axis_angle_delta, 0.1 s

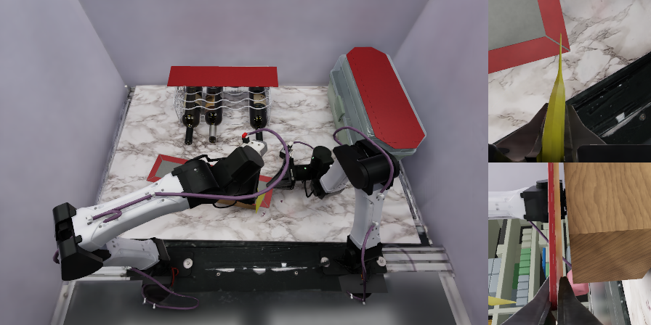R 244 -50 75, -3 100 -5, -3 -5 -100, 4. L 158 11 203, 41 -49 -77, -43 -85 30, 7. Camera -110 43 852, 49 -1 -87, -1 -100 0

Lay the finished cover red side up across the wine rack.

right position: 0.4 0.4 1.4; rotation: 0.49 -0.52 0.70 3.0; gripper: 0.0
left position: 0.0 0.0 0.0; gripper: 0.0
